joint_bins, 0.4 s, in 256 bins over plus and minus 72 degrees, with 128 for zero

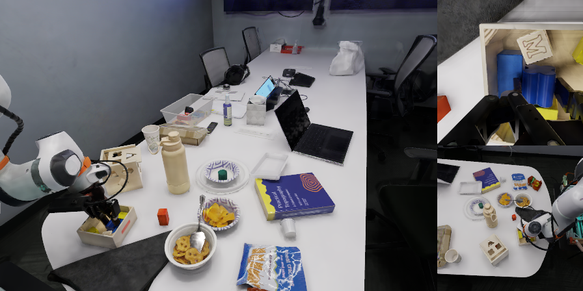R joints 60 39 -23 -143 5 172 23, 370 179 41, 5 -25 -97, -19 95 -26, 42. Camera 36 -407 677, 76 38 -53, 42 -91 -4

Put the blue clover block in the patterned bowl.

130 128 127 127 129 128 128 1
